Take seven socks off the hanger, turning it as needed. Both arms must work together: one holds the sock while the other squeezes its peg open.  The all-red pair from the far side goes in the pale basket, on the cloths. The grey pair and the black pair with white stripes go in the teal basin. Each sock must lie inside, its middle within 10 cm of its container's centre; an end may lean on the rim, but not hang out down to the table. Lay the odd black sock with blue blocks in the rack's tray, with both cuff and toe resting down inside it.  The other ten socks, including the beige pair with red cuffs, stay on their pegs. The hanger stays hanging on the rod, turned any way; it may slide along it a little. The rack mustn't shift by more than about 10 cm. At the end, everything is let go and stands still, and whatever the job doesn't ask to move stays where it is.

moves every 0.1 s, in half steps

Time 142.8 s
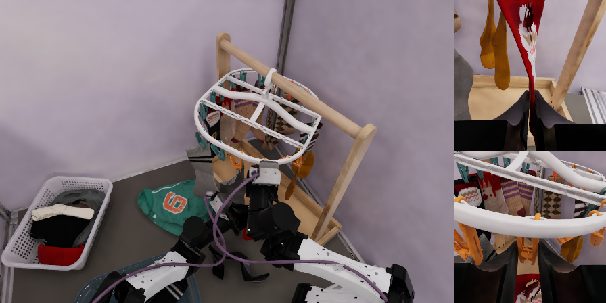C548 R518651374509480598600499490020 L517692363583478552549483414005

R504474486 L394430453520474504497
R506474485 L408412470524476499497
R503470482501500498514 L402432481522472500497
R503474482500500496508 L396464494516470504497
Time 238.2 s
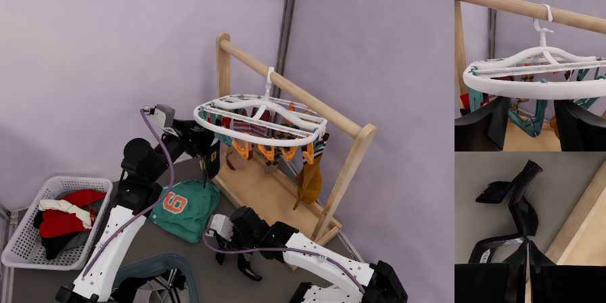C548 R503722352454578542530469590000 L486628388565471570567479429050

R502504501
R502504501
R502504501
R488504504499514493540
R472506505497528486540
R459506509495542481532
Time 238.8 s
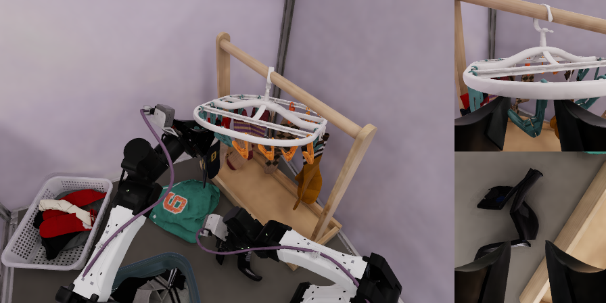C548 R499722353458580543531468589039 L486628388565471570567479429050

R465510511494552478500
R478510512495560476500
R487512510494562474500
R489510506495562472500
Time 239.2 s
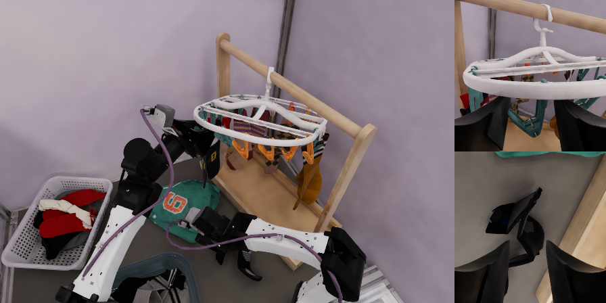C548 R488722355475584548547467582040 L486628388565471570567479429050

R491512505495562472500
R497514503495562470500
R501516503494562467500
R519528506496548472500
